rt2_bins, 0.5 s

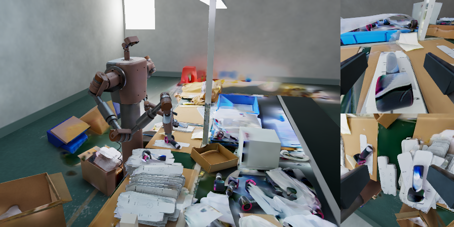R 460 -341 262, -4 40 -91, 23 -89 -40, 78. L 250 324 115, 96 -14 -24, -14 -99 0, 78. Camera 944 -1676 907, -32 88 -34, 94 34 0

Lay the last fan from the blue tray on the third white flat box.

0 128 128 128 128 128 128 1 134 128 151 128 123 128 0
